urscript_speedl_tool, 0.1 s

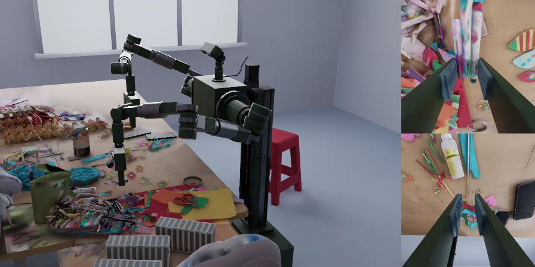R -340 690 2027, -1 100 0, -39 0 92, 19. L -321 776 1565, 0 100 -1, -21 1 98, 29. Base. Head 0 49. Camera 835, 0 34 94, 100 0 0

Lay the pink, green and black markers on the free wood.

speedl(in_tool([0.000, 0.000, 0.000, 0.00, 0.00, 0.00]), a=5) # right
rq_move(199) # right
speedl(in_tool([-0.204, 0.149, -0.025, -0.01, -0.01, -0.08]), a=5) # left
rq_move(205) # left
set_base([0.000, 0.000, 0.00])
set_head([0.00, 0.00])
